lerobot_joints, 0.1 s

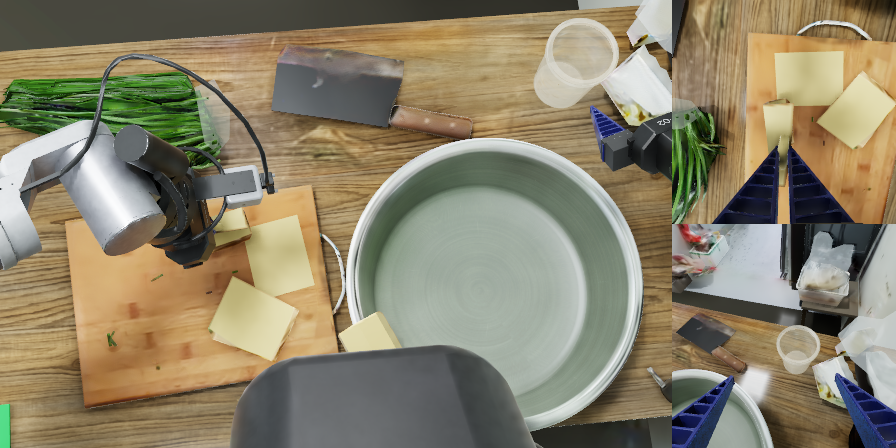R joints 6 -52 -21 -117 -67 56 -100, 429 -383 257, 77 23 -60, 28 -96 -2, 103. L joints -69 61 -77 -104 80 58 111, 353 134 122, 3 -27 -96, -99 -15 1, 10. Camera 130 -6 1148, 20 -2 -98, -10 -100 0
{"right_j1.pos": 6.1, "right_j2.pos": -52.5, "right_j3.pos": -20.6, "right_j4.pos": -116.8, "right_j5.pos": -66.9, "right_j6.pos": 56.2, "right_j7.pos": -99.6, "right_grip.pos": 100, "left_j1.pos": -68.5, "left_j2.pos": 61.3, "left_j3.pos": -77.1, "left_j4.pos": -104.0, "left_j5.pos": 79.7, "left_j6.pos": 57.5, "left_j7.pos": 110.8, "left_grip.pos": 10}

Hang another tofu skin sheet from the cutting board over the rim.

{"right_j1.pos": 6.1, "right_j2.pos": -52.5, "right_j3.pos": -20.6, "right_j4.pos": -116.8, "right_j5.pos": -66.9, "right_j6.pos": 56.2, "right_j7.pos": -99.6, "right_grip.pos": 100, "left_j1.pos": -74.5, "left_j2.pos": 56.5, "left_j3.pos": -74.5, "left_j4.pos": -100.7, "left_j5.pos": 82.1, "left_j6.pos": 62.4, "left_j7.pos": 103.9, "left_grip.pos": 0}
